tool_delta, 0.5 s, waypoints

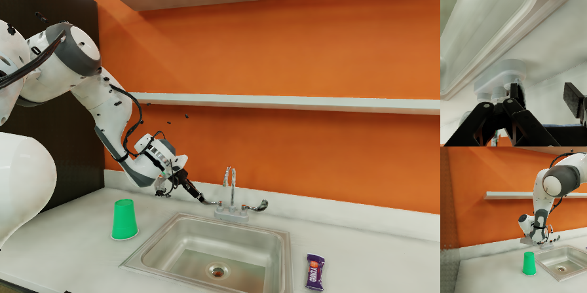R -73 366 882, 65 73 23, -36 3 93, 55. Camera 560, 1 16 99, 100 -4 0

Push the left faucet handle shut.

R493521515499499503501
